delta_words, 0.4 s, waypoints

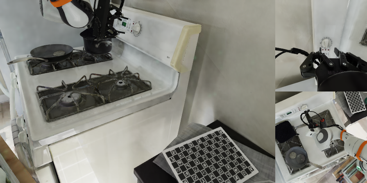R -55 180 861, 79 27 55, -22 96 -16, 60. Camera 410, 2 53 85, 100 -4 0

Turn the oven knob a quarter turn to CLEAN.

R left 24 up 19 near 23 cw 2 tipright 1 open 29
